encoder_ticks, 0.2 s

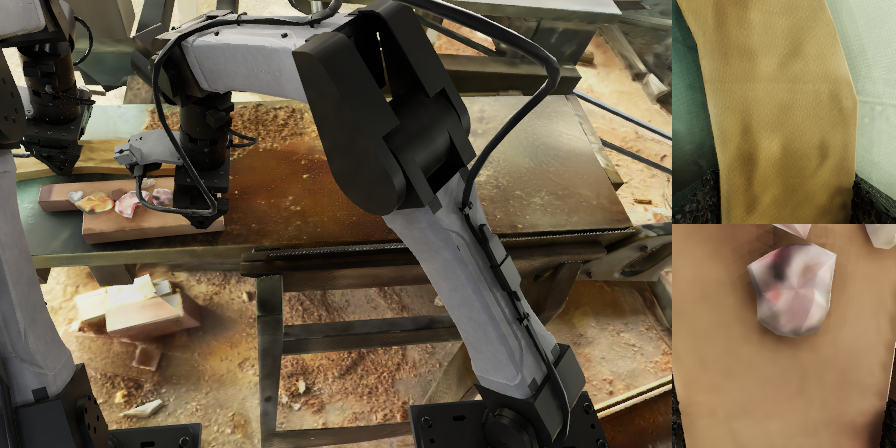R joints 43 136 112 -58 -9 -48, 341 132 26, -1 20 -98, 100 3 -1, 87. L joints 10 134 107 -60 -15 -82, 443 345 17, -1 26 -97, 100 3 0, 61. Camera -88 3 564, 57 -8 -82, -9 -100 4
2534,3599,3325,1383,1950,1497,87,2165,3578,3260,1367,1879,1118,61

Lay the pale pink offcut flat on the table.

2534,3599,3326,1381,1951,1497,94,2165,3578,3260,1367,1879,1118,84
